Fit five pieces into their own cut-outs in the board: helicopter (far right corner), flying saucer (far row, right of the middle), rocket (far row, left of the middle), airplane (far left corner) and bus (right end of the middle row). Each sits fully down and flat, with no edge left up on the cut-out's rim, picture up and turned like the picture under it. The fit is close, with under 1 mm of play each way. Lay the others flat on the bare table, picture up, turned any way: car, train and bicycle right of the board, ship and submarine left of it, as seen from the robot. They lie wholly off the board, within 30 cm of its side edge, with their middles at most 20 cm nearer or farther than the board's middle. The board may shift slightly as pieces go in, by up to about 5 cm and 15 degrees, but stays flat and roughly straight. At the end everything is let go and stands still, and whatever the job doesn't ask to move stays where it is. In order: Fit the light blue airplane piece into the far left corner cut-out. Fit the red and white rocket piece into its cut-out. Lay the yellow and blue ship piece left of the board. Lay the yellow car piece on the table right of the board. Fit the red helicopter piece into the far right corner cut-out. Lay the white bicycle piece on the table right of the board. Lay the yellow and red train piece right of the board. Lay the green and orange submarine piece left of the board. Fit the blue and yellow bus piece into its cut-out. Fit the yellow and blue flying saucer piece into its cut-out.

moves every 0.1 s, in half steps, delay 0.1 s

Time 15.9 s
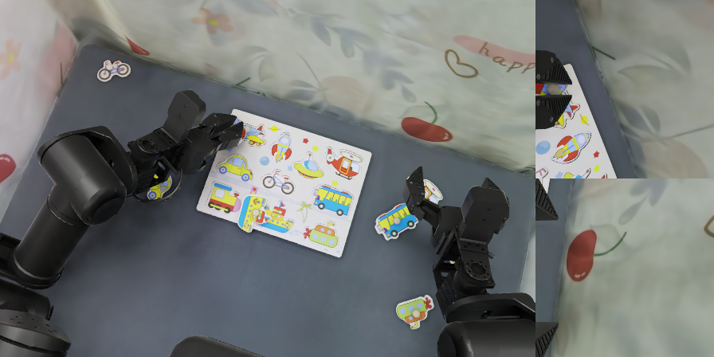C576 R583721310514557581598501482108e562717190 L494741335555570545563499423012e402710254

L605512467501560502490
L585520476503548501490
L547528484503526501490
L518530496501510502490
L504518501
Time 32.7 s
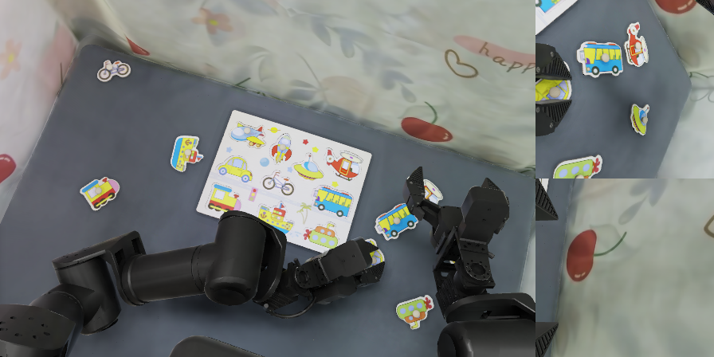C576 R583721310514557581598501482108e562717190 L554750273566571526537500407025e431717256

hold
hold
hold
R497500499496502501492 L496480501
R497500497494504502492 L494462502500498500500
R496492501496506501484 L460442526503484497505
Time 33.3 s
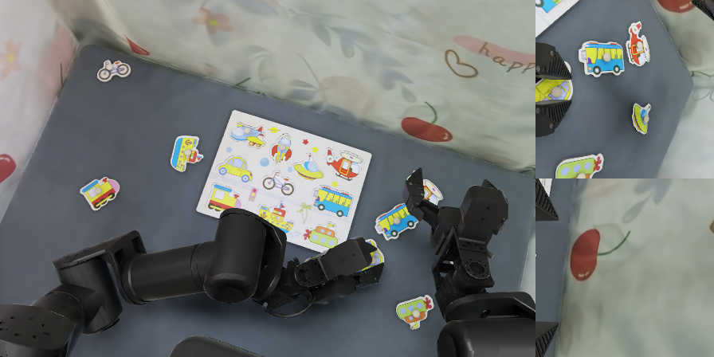C576 R582722309515559580598501481104e561717192 L554748273565572526537500407025e429717255

R497498497494506500487 L422440545503474497505
R493500498492506503483e520494523 L392456561503466497510e424502475
R495506497491506503489e532492519 L380468570505462496507e405494475
R506520494490508501485 L372480572506460498511
R504528494489508499489 L376478565503460495508
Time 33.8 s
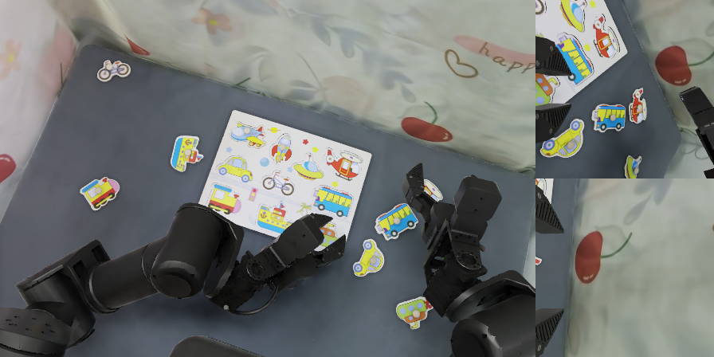C576 R581723308518564575597501475083e562717197 L527738288556569546562502422036e415717247

R494536496488508502485 L373482568503460497511
R489536497489506504490 L371482568503460497508
R491534497491504503489 L373482568503460497511
R491534497492504501493 L370482566504460499507e440476440
R495534497e532494470 L370482566504460499510e451476441
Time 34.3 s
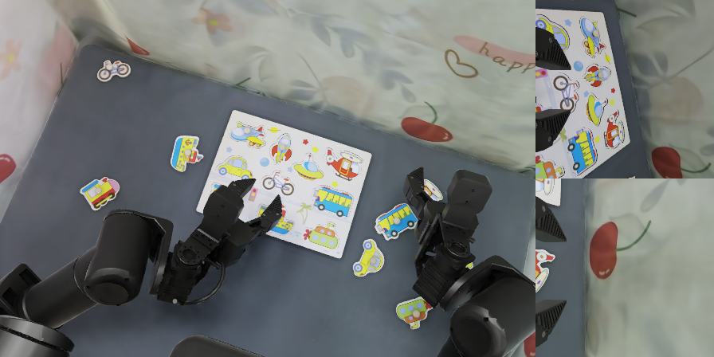C576 R581730308522569569595501469068e561717198 L499734304540567563584502445049e397713237

R493538498e551490458 L368482567506460498508
R501546491 L369482569506460498510
R496544493 L368482567504460499507
R496534493 L368482567504460499505
R498528494e535488478 L369482569504460499500
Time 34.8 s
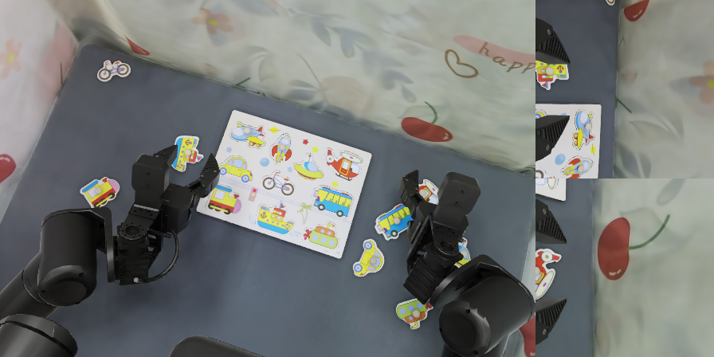C576 R580739308522570568595500468065e568715191 L463729323514563576598501481062e388707225

R499520496e537486484 L389486558504464499500e507504477
R502522493 L405486551504470499500e514508485
R496518495 L435490532502480499500
R499518496 L455490523502486499500
R499514496 L481492513502494499500
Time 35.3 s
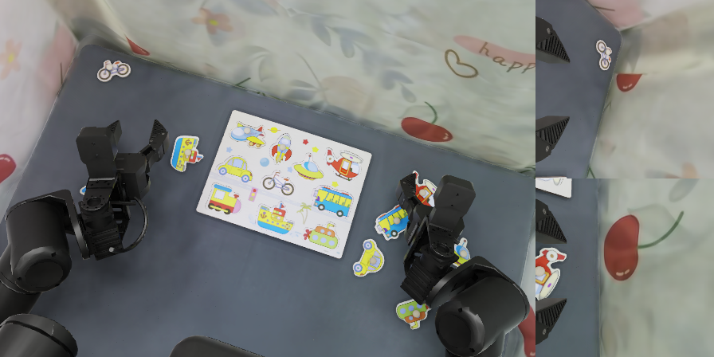C576 R580742308522570568595501468065e572713188 L442727333497562578600501503063e388707222

R499508496 L492494507
R499504496 L499496503
R499504498
R499504498
R499504498
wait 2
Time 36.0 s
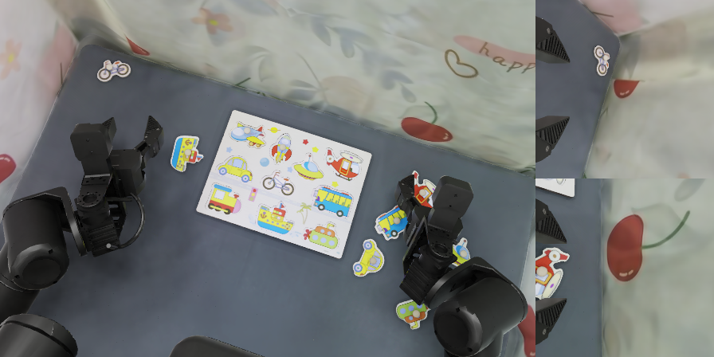C576 R580743307522571567595500469065e572713188 L441727334496562578600501504063e388707222

hold
hold
R499514498500500500464
R499530496500500500464
R497540492498500501471
R498538494498500501488
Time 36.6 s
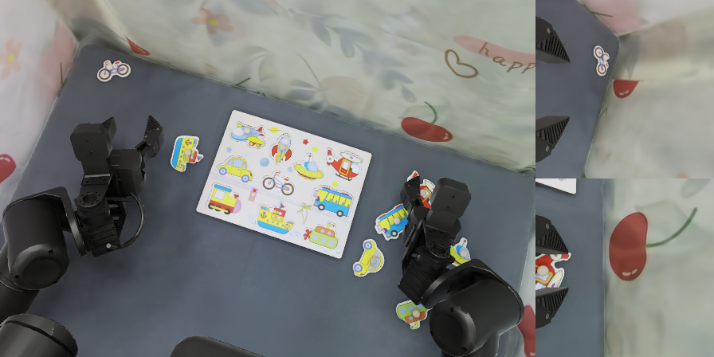C576 R580747307523570567595500468032e573713186 L441727334496562578600500504063e388707222

R497522497498500501468
R497510497498500501471
R497502499500500500480
R497500499501498502488
R497500499501498502488
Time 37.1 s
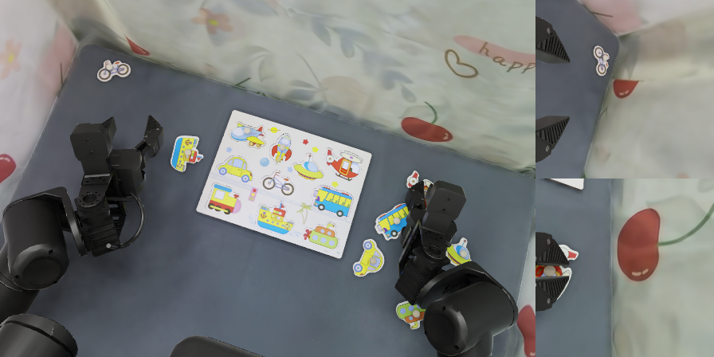C576 R580750307522571567595500469013e573713185 L441727334496562578600500504063e388707222

R501500497500500500488
hold
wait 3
R498484501
R498468501
R466452518
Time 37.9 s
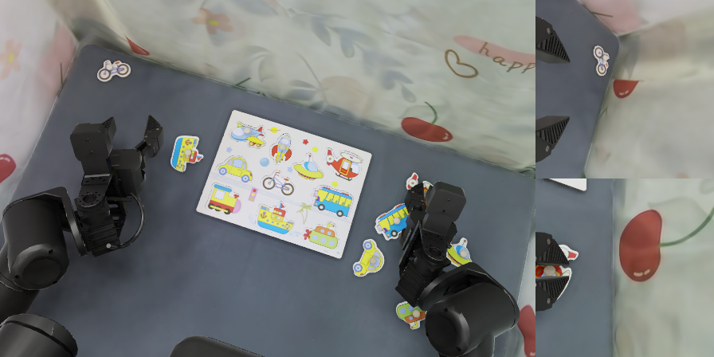C576 R579748306522572566595499469013e572713187 L441727334496562578600500504063e388707222

R435444532
R393458546503484503490
R376474552503468503490
R377492547503454501490e544480549
R379498547502444499490e567470549
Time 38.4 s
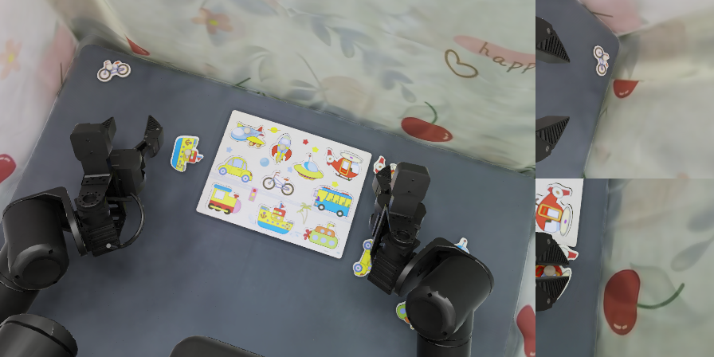C576 R555741315508571570599502487013e569714197 L441727334496562578600500504063e388707222

R413512535501452496490
R432520529501464497490
R465526514499482498490
R489526506499494498490
R497516503
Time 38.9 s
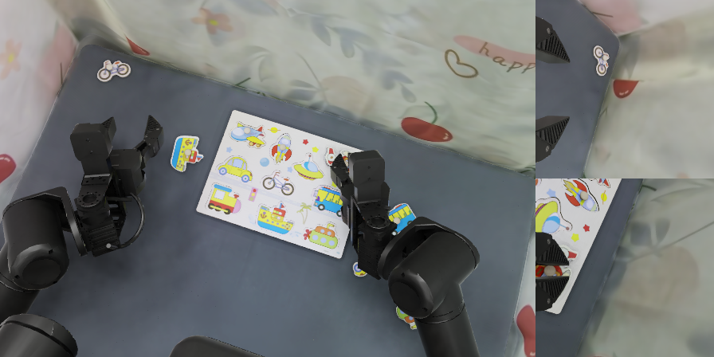C576 R541746321490571570599500513013e578710204 L441727334496562578600500504063e388707222

R498506501
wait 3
R500502500
R500506500
R502508499
R499508498
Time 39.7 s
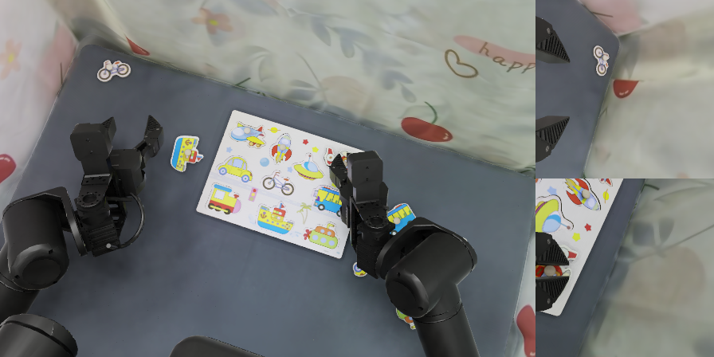C576 R540747321490570570599500513013e578710203 L441727334496562578600500504063e388707222

R499508498
R500508500
R500508500
R500508500
R500506500
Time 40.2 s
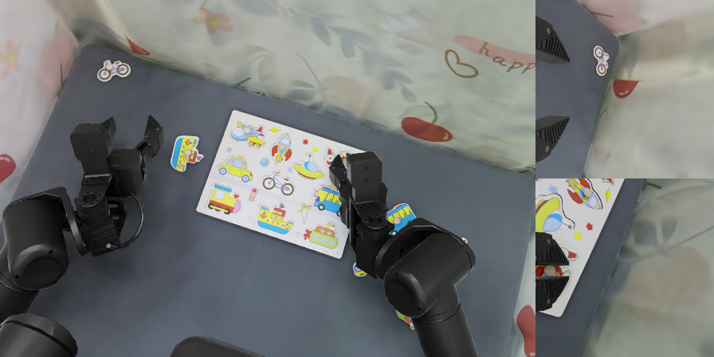C576 R540748321490571570599500513013e579710203 L441727334496562579600500504063e388707222

hold
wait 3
R501502497499498498514 L494504513
R501502497499498498514 L487508523
R505482496500502500513 L473516545500496500500
R506460498500502500507 L466522562
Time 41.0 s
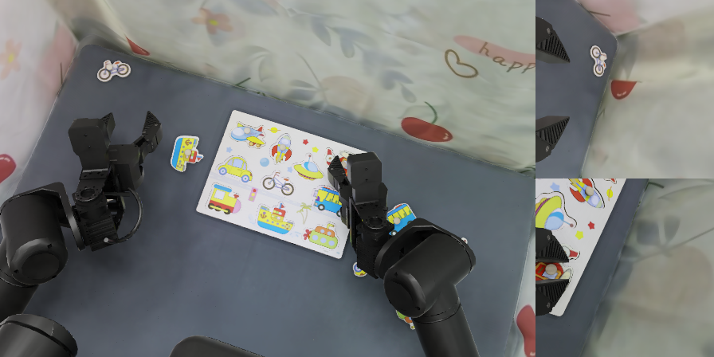C576 R541748320491571569599499514024e578710202 L439728339496562579600500505063e388707225

R544438487504518501513 L458528577498494501500
R582426475508536499512 L452530583498494501500
R610438457511548501522 L454532589497494499500
R620450449511550501517 L452534590
R627460445510552499525 L456532584498496501500
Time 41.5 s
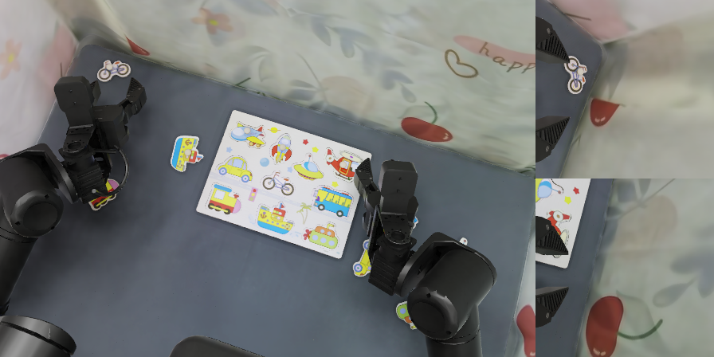C576 R559735314511568573599498488042e574712197 L429734358494562578600500508063e388707236

R626458447511552501518 L458532577498494501500e515500550
R607464454509546501512 L468530561e515502539
R592468461508540499505 L474528549
R561476473506526500500e501498483 L486528528
R542484482504516501500e511496488 L492526515
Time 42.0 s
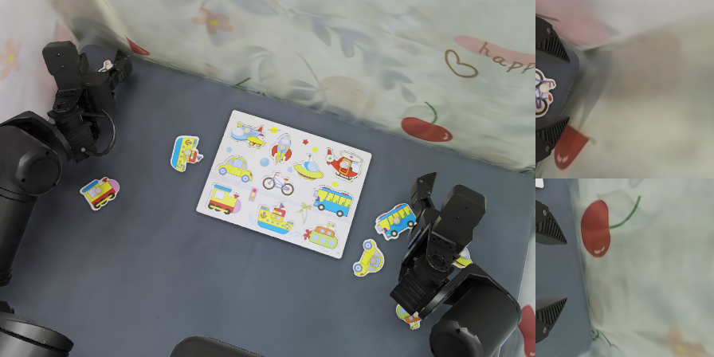C576 R587726302541562567586500448063e568715187 L420741375491562578599500511063e390706246

R522490491502508499500 L501518504
R508494497 L500508500
R500496500 L501504497
R500496500 L501504497
R501496502 L501504497
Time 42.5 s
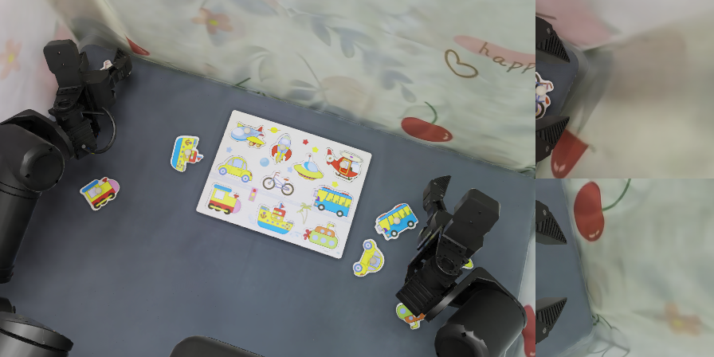C576 R590726301543562566584500445063e569714186 L420743376492563577599500511063e390706247

R501496502 L501504497
R500496500 L501504497
L501504497
hold
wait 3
L502516499500498500464
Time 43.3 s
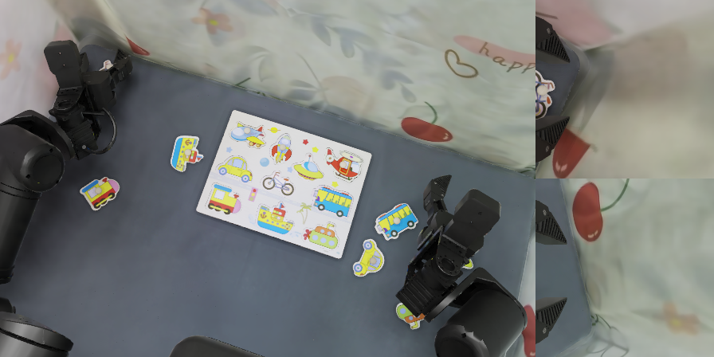C576 R590725301543562566584500445063e569714186 L420743375492563577599500511063e390706247

L501530497500498500464
L503538495498500501472
L499536498498500501490
L500520500500500500469
L499508498500500500471
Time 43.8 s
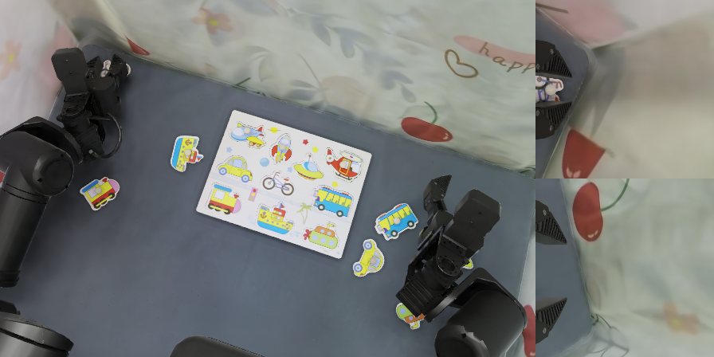C576 R590725301543562566584500445063e569714186 L420750375491563577599500512020e391707246

L500500500500500500480
L500500500500500500488
L500500500500500500488
L500500500500500500488
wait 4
L502480499
L506460498
L546446487502510499490
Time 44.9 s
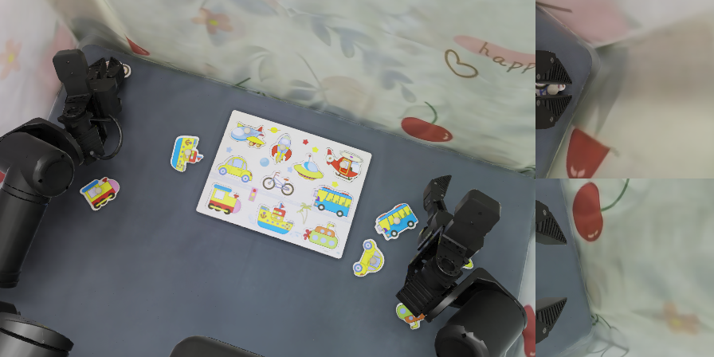C576 R590725301543562566584500445063e569714186 L421748374491564576599500512012e391707246

L585444472502520499490
L618466456502526499490
L631486450502528499490
L640500445500530500490e528520497
L638498446500530500490e534522501
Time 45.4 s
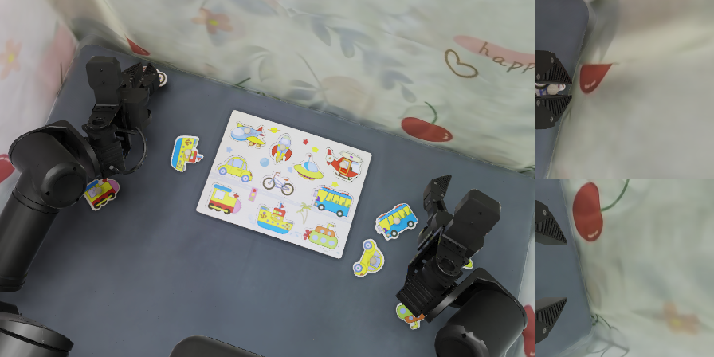C576 R590725301543562566584500445063e569714186 L449741364507563577600501490012e394709246

L641494449500530500490
L637494450500530500490
L639494447502530499490
L639496447502530499490
L640498447500532500490
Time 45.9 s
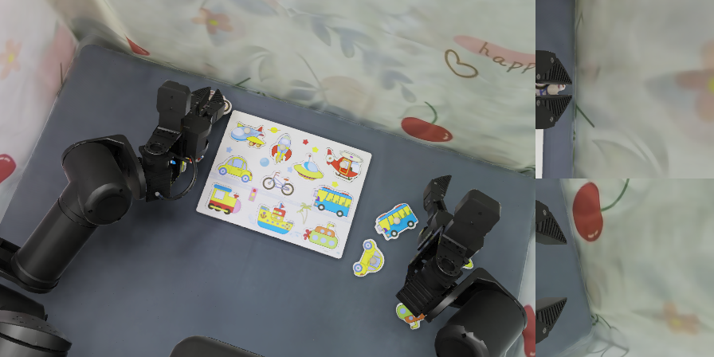C576 R590725301543562566584500445063e569714186 L484741350527563573594500465012e403713249

L639496447500530500490e560518522
L637496448500530500490e568518520
L640496445499530498490
L635496451502530499490
L637498448500530500490
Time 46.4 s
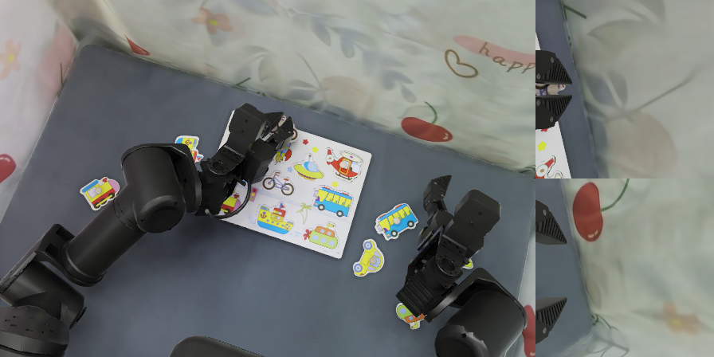C576 R590725301543562566584500445063e569714186 L515741338544563564582500443013e416715255

L636498446500530500490
L636496446502530499490
L634502447500530500490
L635504449500530500490
L622514455503526501490
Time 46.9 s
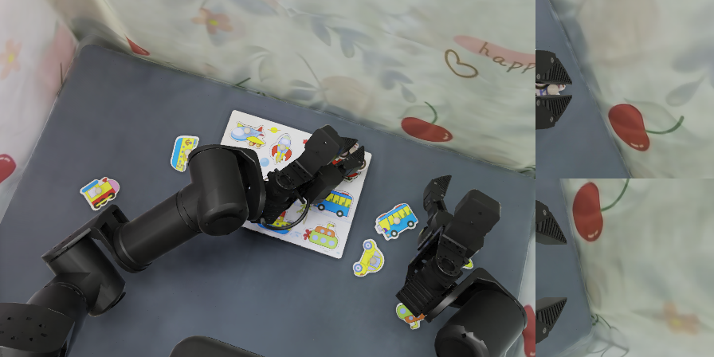C576 R590725301543562566584500445063e569714186 L549741324560563550564499424012e433714263

L612524456503524501490
L571538472501516502490
L534544489501508502490
L508538499
L503524497e494492515
